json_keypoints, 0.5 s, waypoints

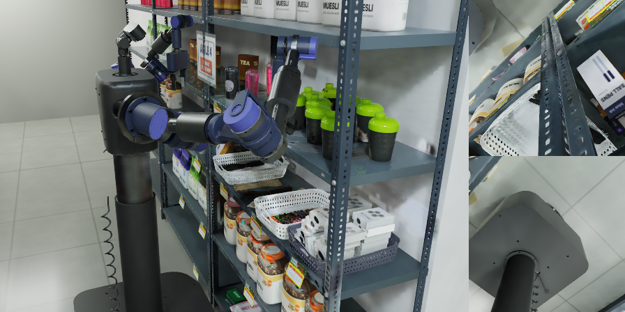R 281 -543 428, -2 2 -100, -70 -72 -1, 90. L 283 537 429, 0 -1 -100, 69 73 -1, 90. Camera -294 -1656 876, 35 87 -34, 93 -37 0
{"right": {"points": [283.0, -545.7, 547.5, 319.4, -503.5, 428.0, 243.0, -582.0, 427.2]}, "left": {"points": [283.0, 538.4, 548.8, 320.3, 577.3, 428.4, 245.0, 497.6, 429.3]}}

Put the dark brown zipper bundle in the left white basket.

{"left": {"points": [267.6, 554.3, 527.4, 300.2, 575.3, 401.3, 239.1, 485.9, 418.3]}}
